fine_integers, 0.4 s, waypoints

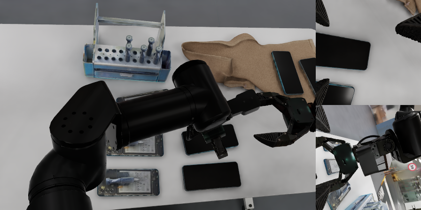R 409 -136 181, -2 98 -19, 95 -4 -30, 94. L 413 -104 36, 5 -37 -93, -96 -29 6, 94. Camera 152 207 889, 38 -16 -91, -6 -99 15
40851,-13637,18135,-14877,-11080,-8901,9420,41255,-10398,3640,22950,-16858,3840,9420

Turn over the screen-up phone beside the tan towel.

40919,-13612,18315,-14675,-10732,-9234,9392,41417,-10742,3108,21750,-18656,4116,9417
